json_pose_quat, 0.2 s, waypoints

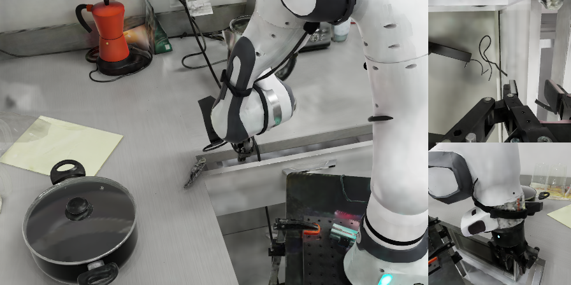R 308 -339 58, 4 -16 -99, 32 -93 16, 37. Camera 270 659 991, 8 -74 -67, -99 -11 0
{"arm": {"position": [0.308, -0.339, 0.058], "rotation": [0.081, 0.983, 0.166, 0.008], "gripper": 0.037}}

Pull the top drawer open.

{"arm": {"position": [0.322, -0.353, 0.020], "rotation": [0.131, 0.975, 0.178, 0.022]}}
